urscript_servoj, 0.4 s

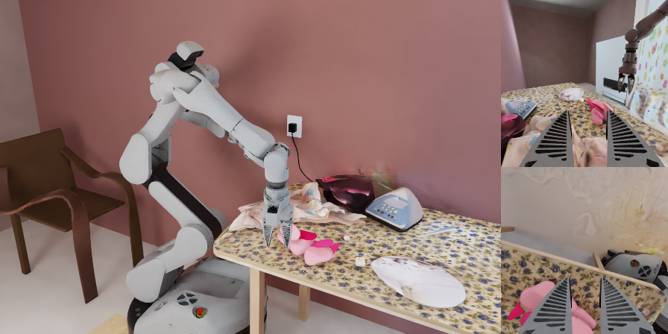R joints 64 -46 -157 -72 -137 -11 -54, 524 -359 117, -3 18 -98, -99 -15 0, 53. L joints 115 19 -13 -140 -15 -5 -31, 338 102 229, 77 -61 -17, -62 -78 0, 66. Base. Camera 935 -1648 887, -35 87 -34, 93 37 0
servoj([1.1175, -0.8116, -2.7410, -1.2651, -2.3962, -0.1969, -0.9376]) # right
rq_move(143) # right
servoj([1.9991, 0.3340, -0.2229, -2.4486, -0.2614, -0.0849, -0.5345]) # left
rq_move(114) # left
set_base([0.000, 0.000, 0.0000])

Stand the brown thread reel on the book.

rq_move(144) # right
rq_move(112) # left
set_base([0.006, 0.018, 0.0399])
